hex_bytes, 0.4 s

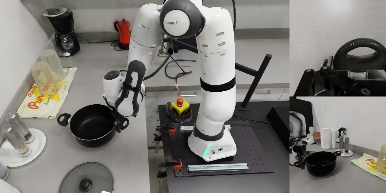R -127 849 654, 4 100 -1, -9 -1 -100, 88. Camera 929, 0 70 72, 100 0 0

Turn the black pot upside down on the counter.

8037FE80580080080000F
